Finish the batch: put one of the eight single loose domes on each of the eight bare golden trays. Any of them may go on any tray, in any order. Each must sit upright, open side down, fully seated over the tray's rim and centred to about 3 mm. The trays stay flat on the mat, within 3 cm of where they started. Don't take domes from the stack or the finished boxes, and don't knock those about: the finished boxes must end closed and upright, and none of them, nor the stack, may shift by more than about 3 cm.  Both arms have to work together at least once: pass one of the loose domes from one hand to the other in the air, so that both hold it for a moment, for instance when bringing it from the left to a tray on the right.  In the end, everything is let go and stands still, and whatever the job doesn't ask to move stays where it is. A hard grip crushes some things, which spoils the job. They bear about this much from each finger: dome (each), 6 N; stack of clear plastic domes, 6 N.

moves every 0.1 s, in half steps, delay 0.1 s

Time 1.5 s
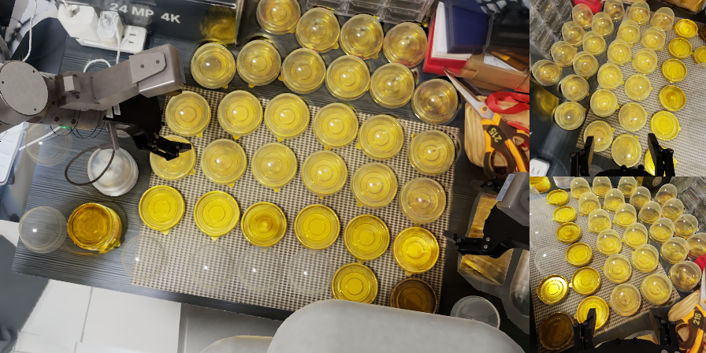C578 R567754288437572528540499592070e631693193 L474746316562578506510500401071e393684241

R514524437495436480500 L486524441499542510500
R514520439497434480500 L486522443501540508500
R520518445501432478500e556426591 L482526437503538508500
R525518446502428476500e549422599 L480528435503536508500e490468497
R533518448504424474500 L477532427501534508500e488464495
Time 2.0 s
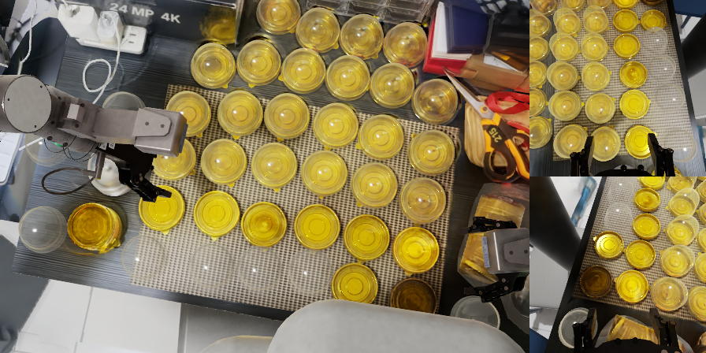C578 R570759272446583490480499598070e643682209 L471752301555582486475500403071e392680241

R535514456508424475500 L475532427501532508500
R534510466515424479500e500512536 L475532427503530508500
R530508468517420481500e500506530 L473534422502530506500
R534508468519420483500 L473532428500524504500
R532506474521424487500 L476530435498520504500
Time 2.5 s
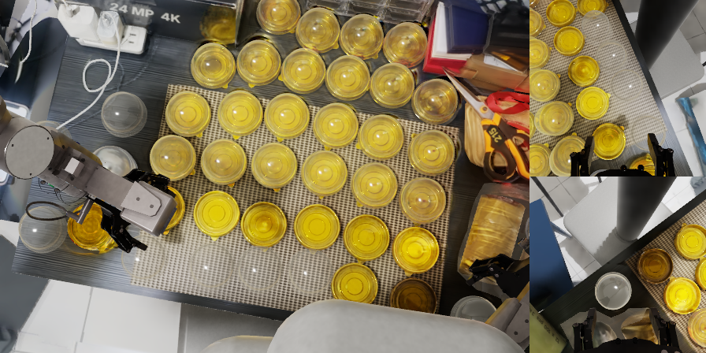C578 R579763261476593473425500567070e646679219 L465759286546586476452501412071e390673239

R525504478515450491500 L483520457498512504500
R515502485508472495500 L492510474500506502500
R508500493502488498500 L497504490
R500500494e503490508 L500502494
R498500498e503490508
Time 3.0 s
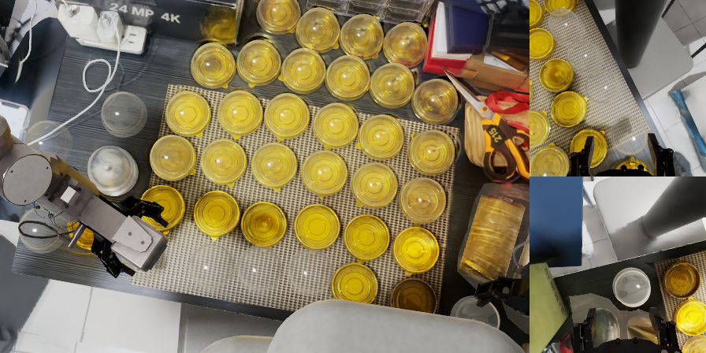C578 R583764257490596476408500539070e646676221 L462762279542587473446501416071e389670237

hold
hold
hold
hold
hold
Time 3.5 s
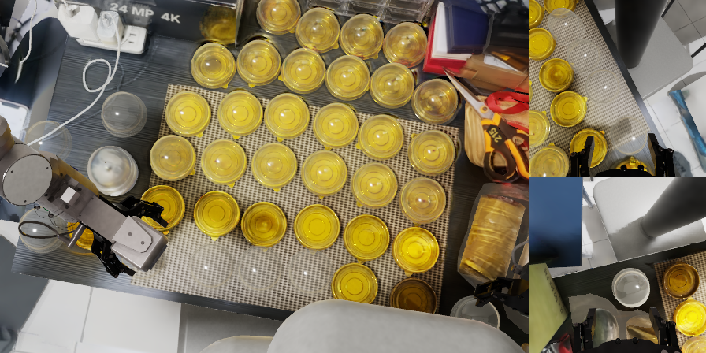C578 R583763258490597476408500539070e647675221 L462762279542587473446500416071e389670237

hold
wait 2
R498502500 L498502498
R496504500 L498504498
R490518503 L494518498
R486532503 L490532499
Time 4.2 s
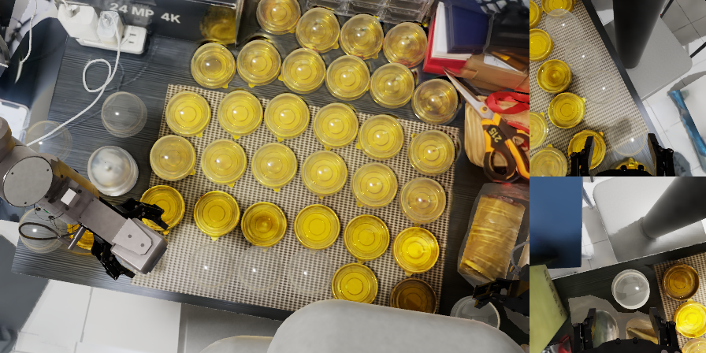C578 R583764257490597476408500539070e646676222 L462763278542587473445500417071e389670237

R480542501e489536513 L486544499
R478546499e489532517 L486546499
R484544503 L486546499
R486542503 L488544497
R490530501 L492532499
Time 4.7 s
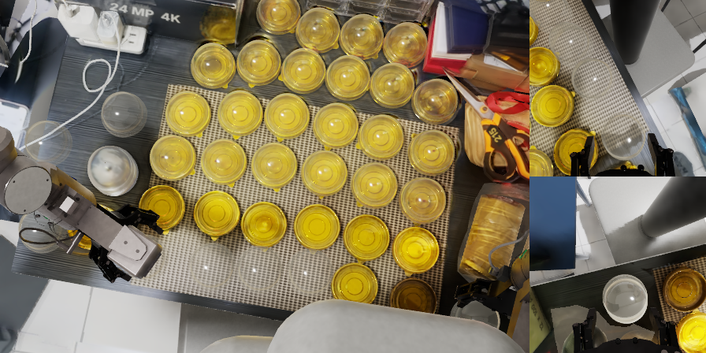C578 R579774258490597476408500539070e644684224 L459773277542587473445501417071e389674237

R494518498 L494520500
R498508498e503492512 L496508502
R498504498e505490512 L498504502
R504500504
hold
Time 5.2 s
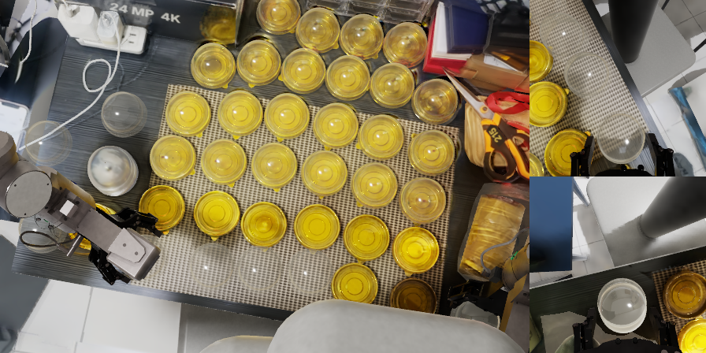C578 R578778258490597476408500539070e643686225 L458776277542587473445500416071e390676237

hold
hold
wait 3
R500500500500500500487 L500500500500500500487
R500500498500500500487 L500500500500500500487
R500500498500500500491 L500500500500500500491
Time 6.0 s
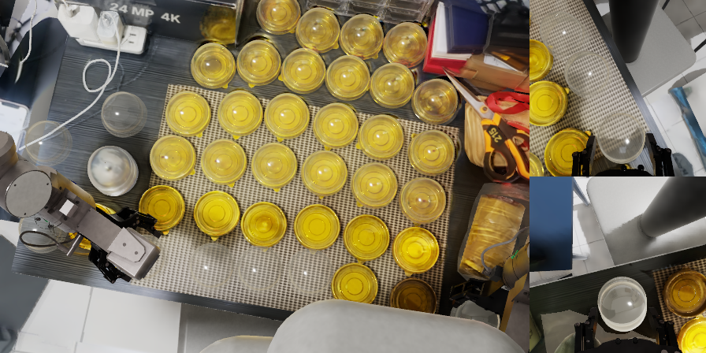C578 R578778258490597476408500539063e643686225 L458777277542587473445500416064e390676237

hold
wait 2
R498494500 L500490500
R500488500 L500480500
R498476502 L511456507500494500500
R494464506 L523438519500488500500
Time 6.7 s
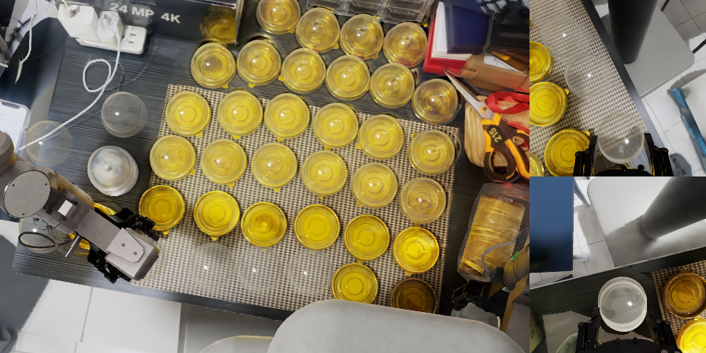C578 R578776257490596475408500539060e643685226 L458774277542586473446500416060e390675237

R473472514e498502524 L555448538502470500500
R453484519e489518543 L582470555502456500500
R429492525 L598484558502450498500
R414496532 L604490559502450496500
R420498531 L581508545502462498500
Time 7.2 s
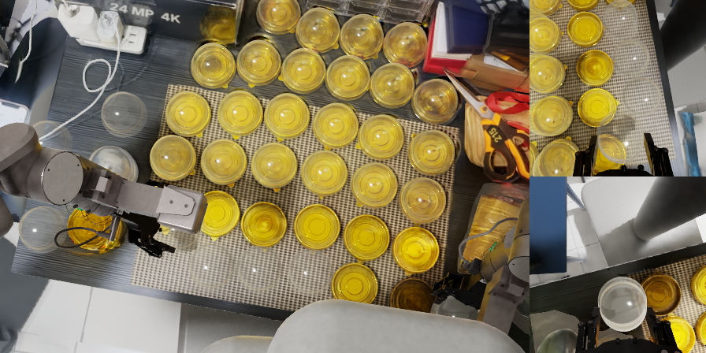C578 R568772260490596475408501540060e641688234 L474767288548587489479499402060e391678238

R434496530 L560522530502476498500
R459496521 L529524512500488498500
R479498513 L510520501
R492500507e497488522 L500512500
R496500502e499486518 L500504498
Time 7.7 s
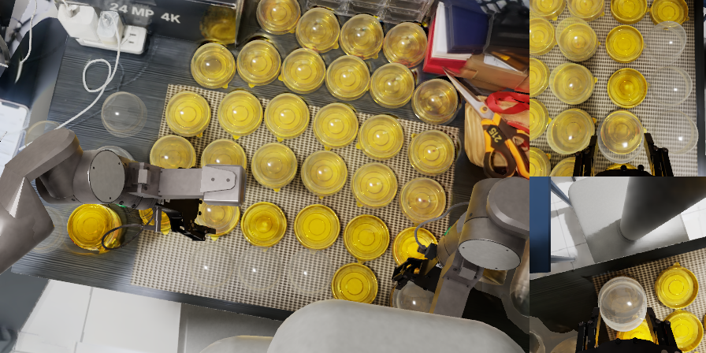C578 R556772264490596476408500539059e636691248 L484771294550587498495500400060e395689240

R500498504
R500498504
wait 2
R500502500
L500502500
R500510500 L500508498
R500516500e499484520 L500516498
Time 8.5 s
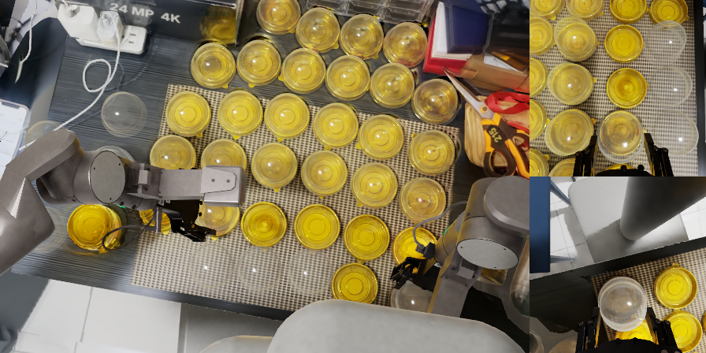C578 R556772265490597476408500539059e636689250 L484772294550586497495500400060e395689240

R500522498e498480526 L500522498
R504520504 L502524498
R502514504 L502516498
R500510500 L502510498
R500506500e499490512 L500504500
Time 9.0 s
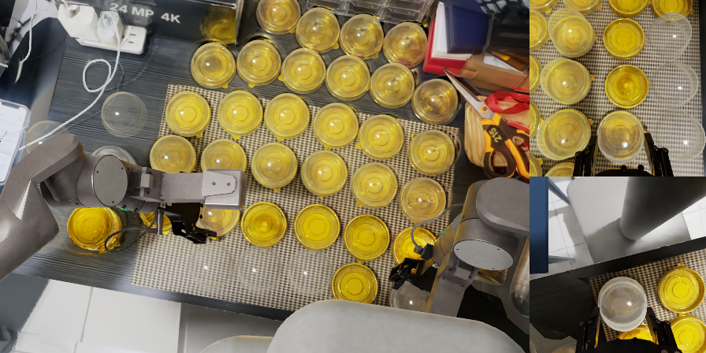C578 R556776265490597476408500539059e635687253 L484776293550586497495500400060e396691240

R500502498e499488512
hold
hold
hold
hold
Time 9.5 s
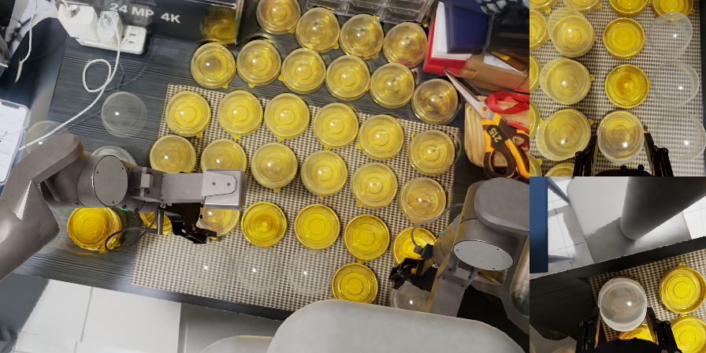C578 R556776265490597476408500539059e635686255 L484776293550586497495500400060e396691240

hold
R500500500500500500506 L500500500500500500505
R500500500500500500506 L500500500500500500505
R498500500500500500505
hold
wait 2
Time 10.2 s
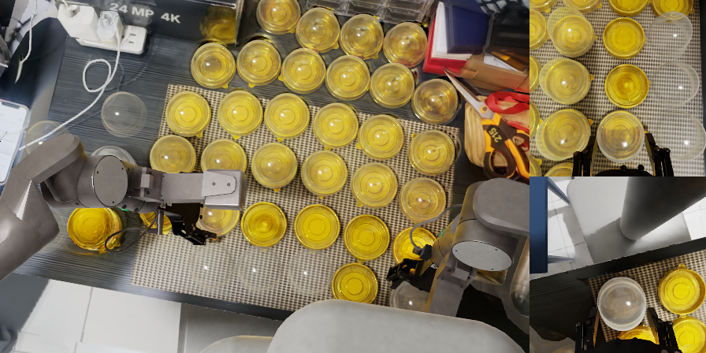C578 R556776264490597476408500539064e635686255 L484776293550586497495500400064e395691240

R502492500 L500490500
R502486500 L500482500
R494464502500504500500 L491454511
R486446507500508502500e505468516 L480432525
R457452515496522506500e494474528 L452442559
R439468522492534507500 L431464581
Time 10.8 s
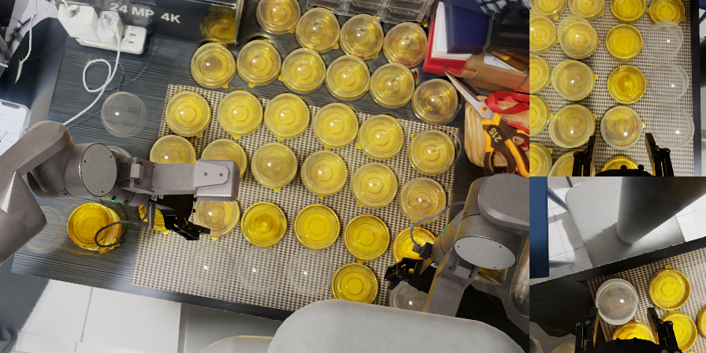C578 R553769264487596475410500544064e635683256 L481768295551586496494499400064e394687241

R419486523491542511500 L412486598
R410496526489546513500 L411492602
R407502518485546513500 L411496602
R405502518487546513500e467534520 L411494602
R415504516487542513500e471534512 L416500596
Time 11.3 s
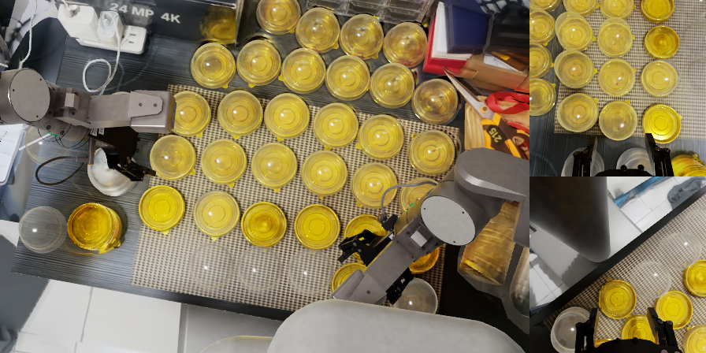C578 R530766271465590475438498579064e629688262 L458766319550586496493499400064e396687247

R427504515489538511500 L422508591
R452510509492526507500 L450514561e515500543
R472514500496512504500 L472516536e506488532
R490510499 L487508513
R498504498 L494500506
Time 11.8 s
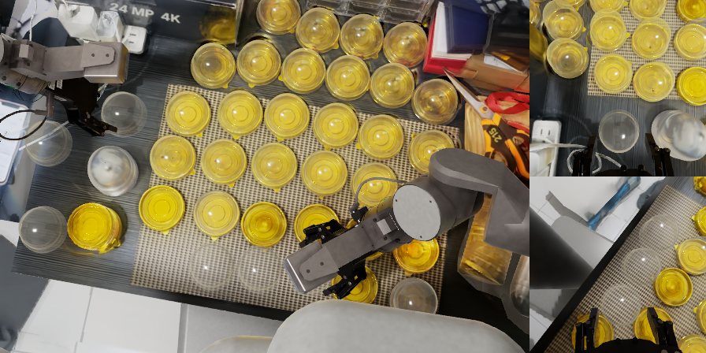C578 R519768273456587478454500589064e625694263 L446769331550587497495500400064e399689255

L502496504
L502496502
L502496502
L502496502
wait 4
R500502500500500500506 L500502500500500500506
R500504500500500500506 L500504500500500500506
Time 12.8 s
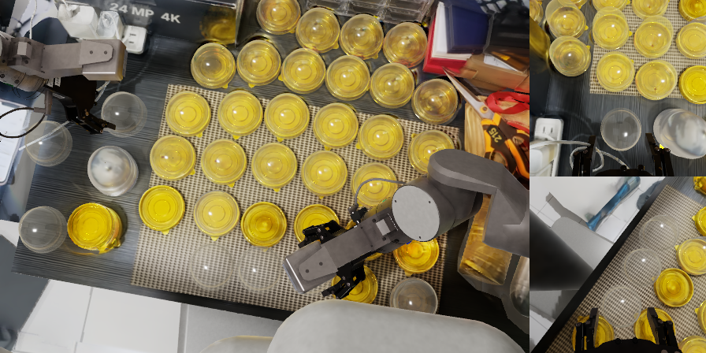C578 R519768273455587478455500589065e624695263 L447768332550586497495500400065e399689255

R500518500 L500518500
R500530500 L500532500
R502540498 L500542496e505498512
R502542498 L500546494e505498514
R502532498 L496532496
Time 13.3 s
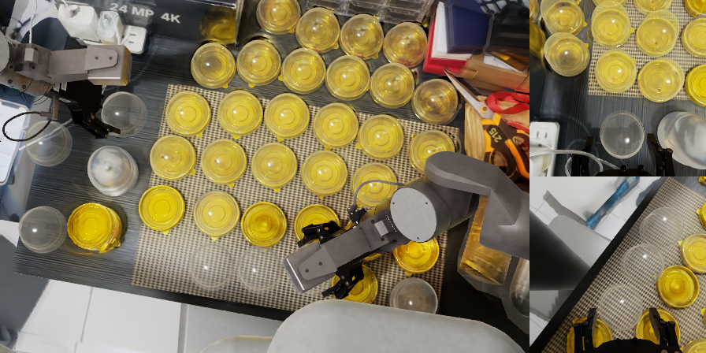C578 R519775273455587478455499589069e624696263 L447775331550586497494500400069e400690257

R500520498 L496518500
R498508498 L498508502
L496504500
L496502500
hold
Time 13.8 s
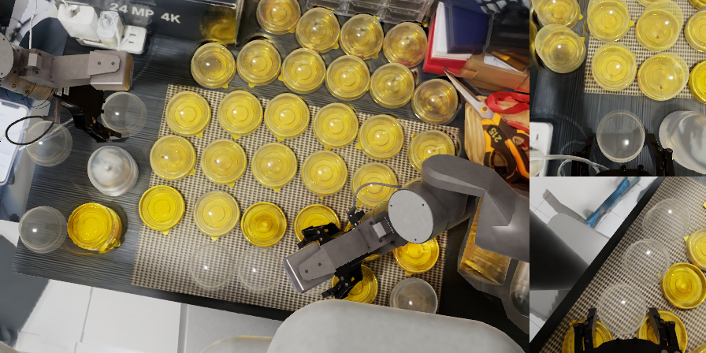C578 R519777273455587478455500589069e623698262 L447777331550586497495500400069e401690258

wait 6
R500500500500500500490 L500502500500500500489
R500500500500500500490 L500502500500500500489
R500500500500500500492 L500500500500500500492
hold
hold
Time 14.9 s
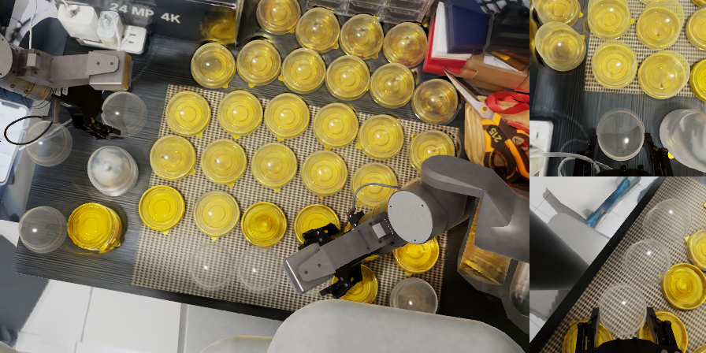C578 R519777273455587478455500589061e623697262 L447778332550586497495500400060e400689257

hold
R500496500 L502490500
R500490500 L502478500
R504472502 L517446491
R506458504 L535416484
R525458512500510500500 L572422465
R541464513500518500500 L599444447
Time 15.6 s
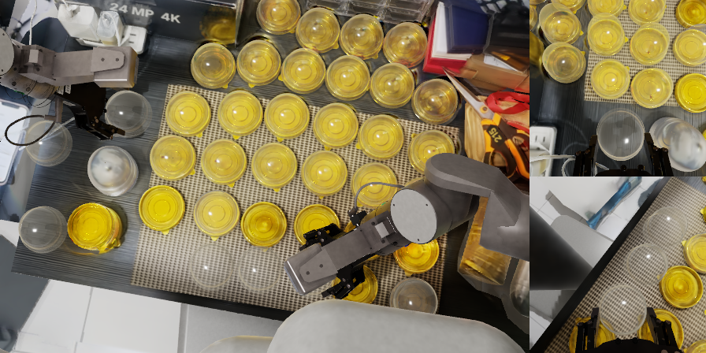C578 R520772272455586477455500589061e625695261 L452767329550587497496500400060e397686255

R567480520500526500500 L616474430e489482487
R581490519500530500500 L618490428e496494496
R593500518500534498500 L615498424
R593500516500536498500 L620496428
R595502516498536498500 L621500424
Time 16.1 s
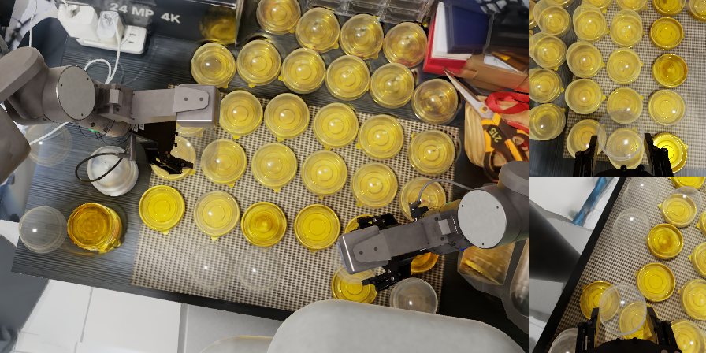C578 R537768277451586490478500598061e638687248 L478762314549587499496501400060e396684253

R595504516498534500500 L621500424
R581512515500528498500 L621504424
R569522511500524498500 L621508424
R540518505500514500500 L615530426
R526516502498508498500 L610548431
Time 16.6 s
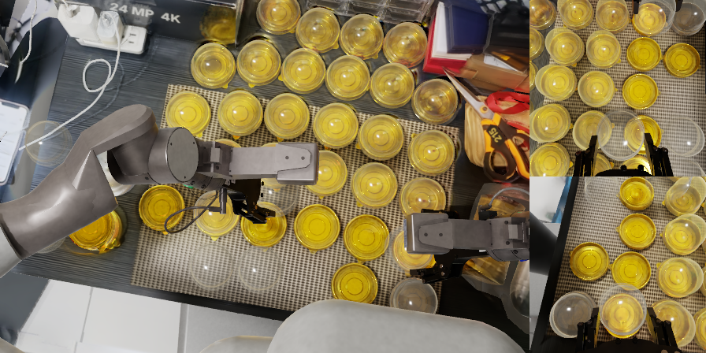C578 R556771281450586502502500600061e645677234 L507764298550587499496501400060e404696257

R508506499 L573542447
R504502502 L540528467
L513516491
L506508494
hold
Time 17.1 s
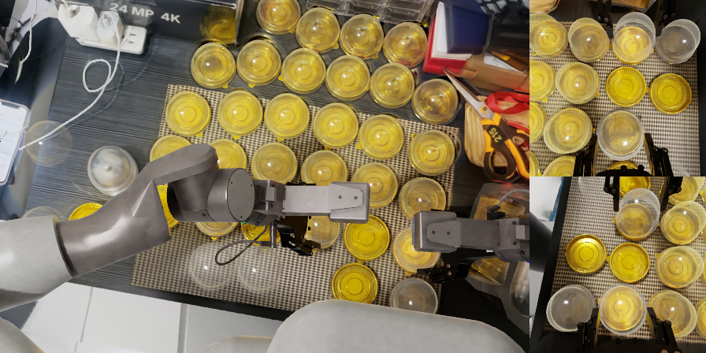C578 R558772281450587502505500600061e646676234 L521771289550586497494500400060e413706259

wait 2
R502500500 L498502500
R502502500 L498502500
R502508500 L496510500
R502516502 L496516500
R502522500 L498520498
R500524498 L498522498
R498516496 L500516498
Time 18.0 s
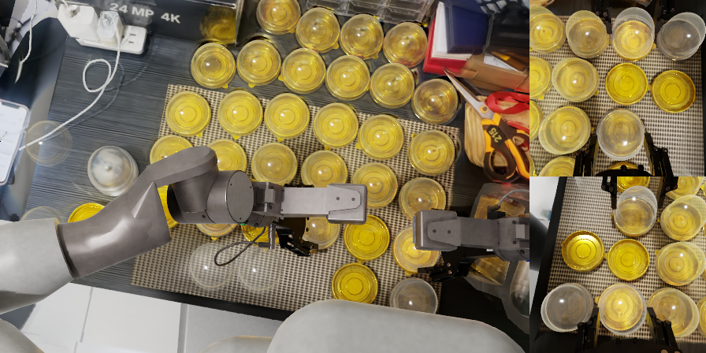C578 R558775282450587502505500600061e645677234 L520774289550587498495500400060e413706259

R498510496 L500510500
R498504498
hold
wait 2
R498502498500500500504 L502500500500500500505
L500500500500500500505
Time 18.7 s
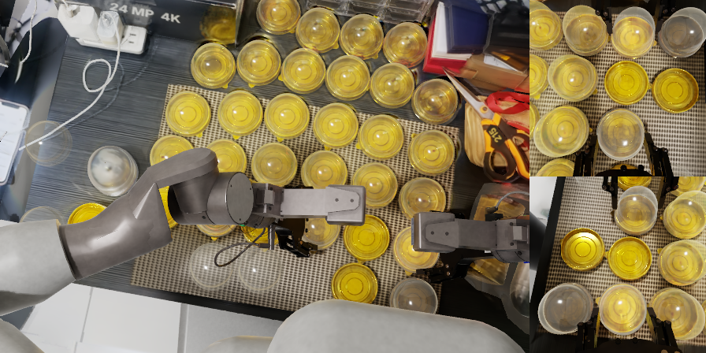C578 R558776281450587502505500600061e645678234 L520776289550586497495500400060e413707258

hold
hold
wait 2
R500496500 L492490497500500496500
R502492500 L484480493499498492500
R498474500 L451454483501494478500
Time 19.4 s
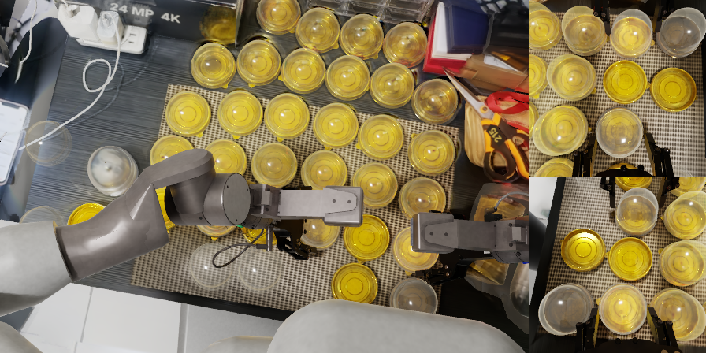C578 R558776281450587502505501600064e645678234 L519775288552586497495500400064e410704256

R496458502 L422432473502492466500
R474440504 L391448465501488460500
R456434501 L383466462501488458500
R444442498 L373494456499486458500
R440454496 L371508456499486458500
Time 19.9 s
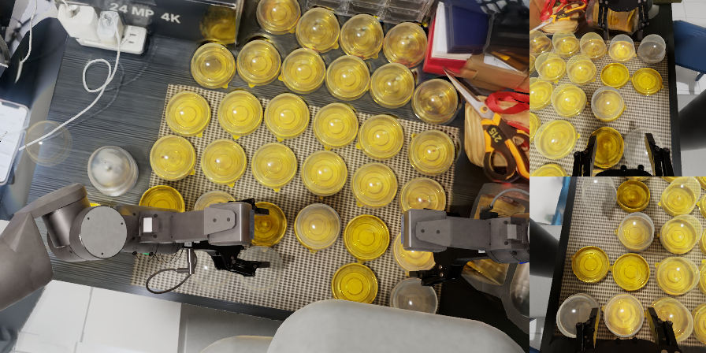C578 R553766280451587502506501600064e645676234 L500762281579561504503503400064e391681238

R458472497 L377522456497488462500
R474486500 L383530458496488464500
R490496503 L424532473497492478500
R494496502 L459534483497496490500
R498496502 L488514495
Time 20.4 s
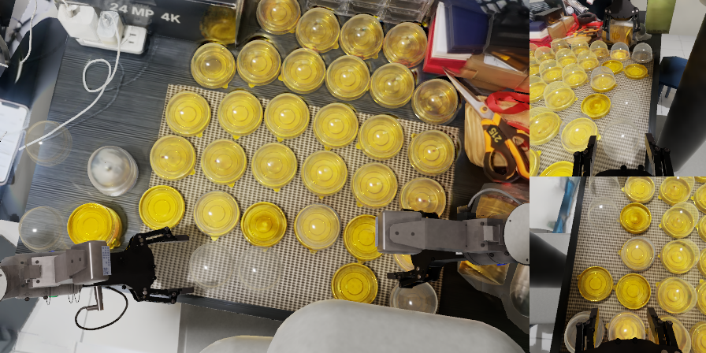C578 R545761279450587502505501600064e644679238 L476765273593535511511500401064e389672233

R500496502 L494508498
R500496502
R500498502
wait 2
L504500502500500500506
L508502501500500500506
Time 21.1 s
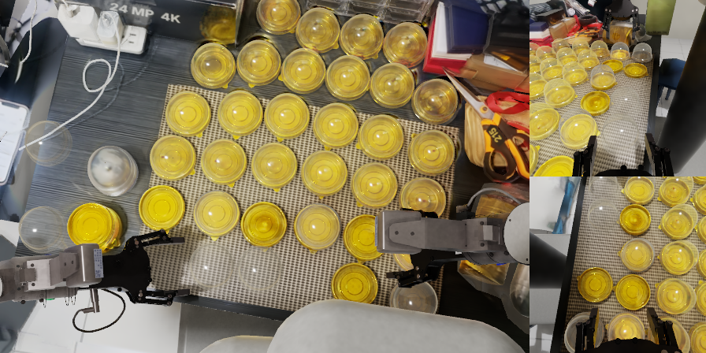C578 R545761279450587502505501600064e644679238 L475767273593534511512500401065e389675233

L518512503
L530522504
L535530508
L533534508
L522524507
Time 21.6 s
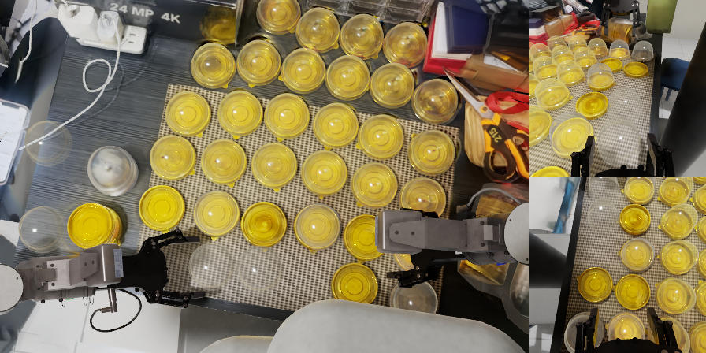C578 R545761279450587502505501600064e644679238 L480772273593534511512499401069e391680233

L512514505
L504506504
hold
hold
hold
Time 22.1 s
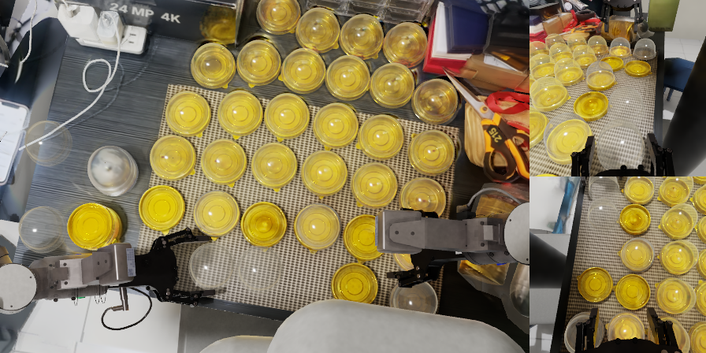C578 R545761279450587502505501600064e644679238 L483774274594534511512500401069e392684233

R500500500500500500506 L500500500500500500486
R500500500500500500506 L500500500500500500486
R500500500500500500505 L500500500500500500490
hold
hold
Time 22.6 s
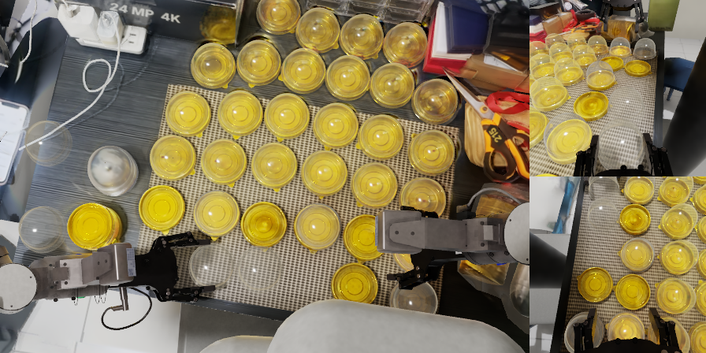C578 R545761279450587502505501600069e644679238 L483774274593534511512500401058e392684233

hold
R496500502 L500490500
R492500503 L500482500
R472500506 L502452502
R455500511 L506426502
R433498514 L537428510502506500500
R423498519 L565444518502510500500
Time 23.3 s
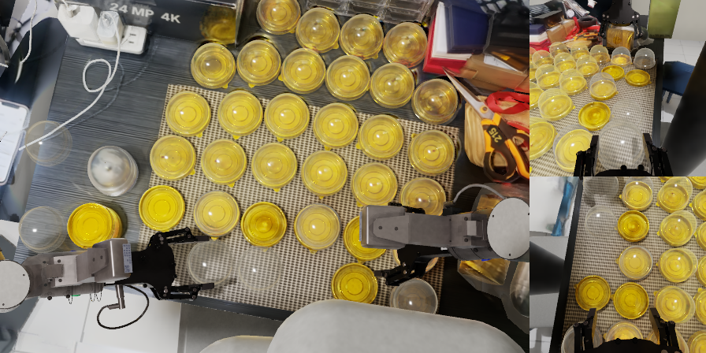C578 R540761281451587502506501600069e641683242 L484765274593535511512499401058e390678234

R427498515 L598464534502514498500
R439498514 L617480540502518496500
R460498509 L621484544504518496500
R476498506 L611488543504514498500
R492500501 L572492531502508498500
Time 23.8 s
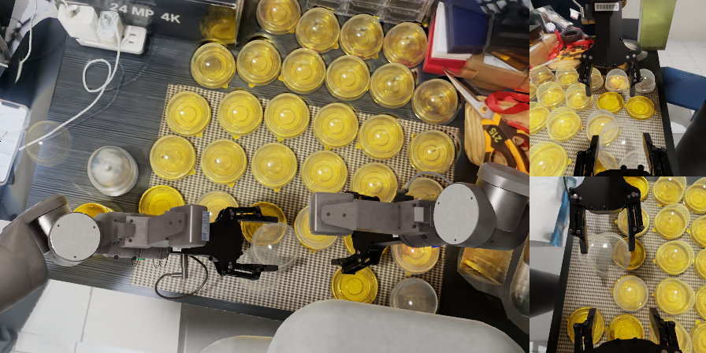C578 R526761284450587502505501600069e633692252 L508760281594535498498499400058e395689238

L539492519502506498500
L513500509
L504498504
hold
Le501506492
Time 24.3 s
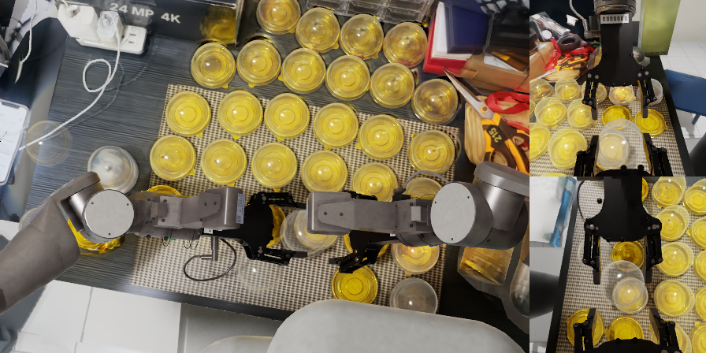C578 R526761284450587502505500600069e632693253 L516759284594534495495500400058e399696241

R496500500
R492500501
R482504501
R474506502
R468506500
